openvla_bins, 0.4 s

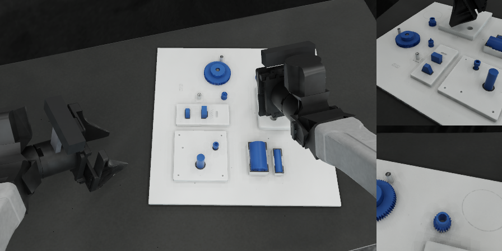R 177 -62 834, -17 -44 88, 97 -21 9, 39. L -144 48 725, 78 -25 57, 53 76 -38, 73. Camera 763, -1 -44 -90

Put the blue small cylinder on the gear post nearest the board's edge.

128 127 127 129 128 129 135 128 128 128 128 128 128 252
